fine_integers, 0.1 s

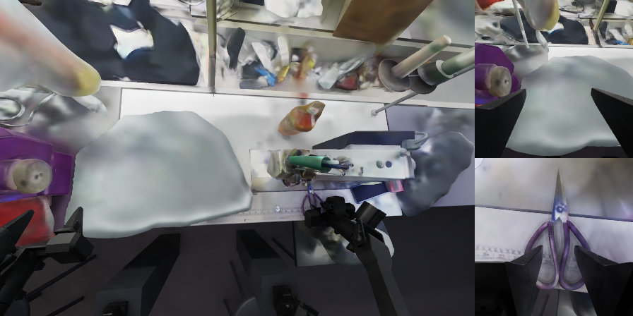R 323 -439 33, 40 7 -92, 12 -99 -3, 41. L 354 289 288, 75 2 -66, 3 -100 1, 86. Camera 401 -28 701, 17 -14 -98, -2 -99 14
32341,-43861,3340,-30210,-1677,-6294,4127,35385,28932,28790,-28561,-474,-12990,8560

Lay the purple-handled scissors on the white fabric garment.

32710,-43869,2934,-30179,-1764,-6298,4126,35388,28954,28795,-28553,-473,-12992,8561
